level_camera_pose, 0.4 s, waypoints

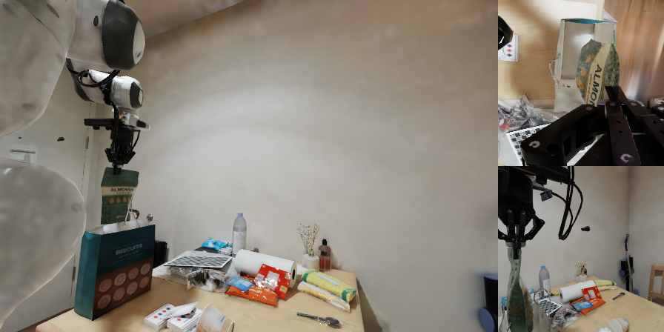R -493 -24 747, -8 100 2, -94 -9 33, 3. Camera 450, 0 -8 100, 100 -3 0
R377494437492600502406491533003

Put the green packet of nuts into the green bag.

R376533436492600502406491534000
